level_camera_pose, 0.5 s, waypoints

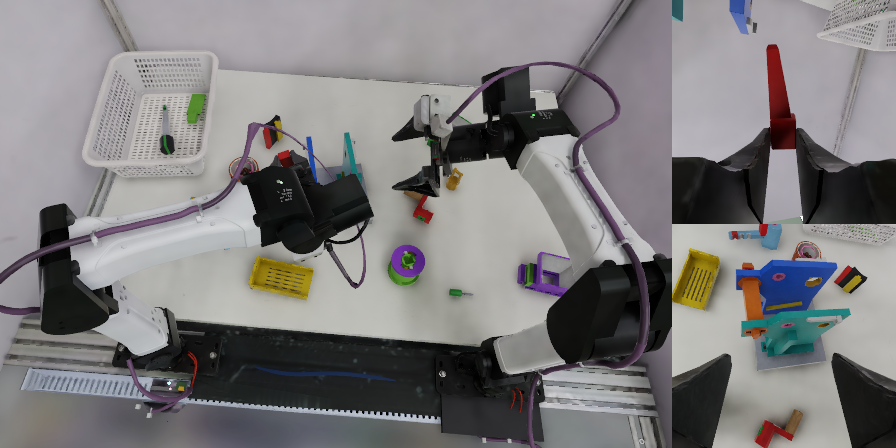R 116 577 424, -92 37 12, 2 -25 97, 85. L -73 558 404, -14 58 80, -94 17 -29, 20. Camera 829, 1 89 46, 100 -1 0
R529644356408537512502475597085 L482639351486558580406517471020

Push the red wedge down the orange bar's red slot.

R529644356408537512502474597085 L488643348486547587401499484000
